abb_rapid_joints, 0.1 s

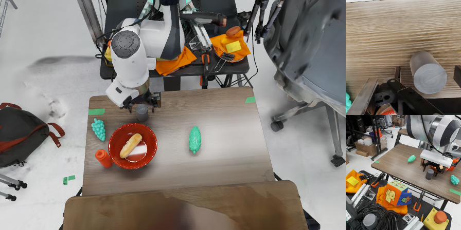R joints -12 28 1 -130 -2 158 -10, 516 -95 47, -1 1 -100, -2 100 1, 75. Camera 949 9 862, -45 0 -89, 1 100 0
MoveAbsJ [-11.7,27.9,0.7,-130.0,-2.4,157.8,-10.1], vmax, fine, tool0;
g_MoveTo 75.2;

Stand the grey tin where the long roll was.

MoveAbsJ [-11.3,28.5,0.4,-129.7,-2.6,158.4,-9.7], vmax, fine, tool0;
g_MoveTo 68.0;
